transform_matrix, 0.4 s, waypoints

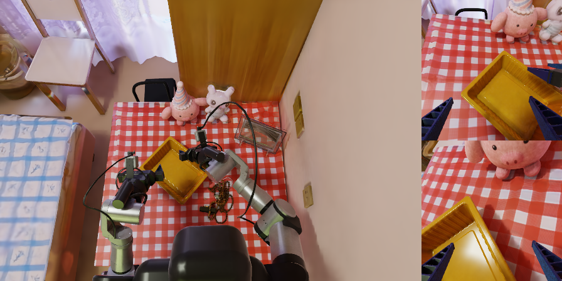R 552 45 94, 57 47 -67, 31 -88 -35, 103. L 438 213 213, 76 -10 -64, -3 -99 12, 103. Camera 79 -30 1334, 38 -1 -93, -4 -100 -1
right matrix: 0.757 0.311 0.574 0.552 0.010 -0.885 0.466 0.045 0.653 -0.347 -0.673 0.094; gripper: 0.103
left matrix: 0.651 -0.029 0.758 0.438 0.073 -0.992 -0.101 0.213 0.755 0.121 -0.644 0.213; gripper: 0.103

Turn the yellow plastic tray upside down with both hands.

right matrix: 0.757 0.311 0.575 0.552 0.010 -0.885 0.465 0.045 0.653 -0.346 -0.673 0.094
left matrix: 0.674 0.332 0.660 0.438 0.455 -0.891 -0.016 0.196 0.582 0.311 -0.752 0.157
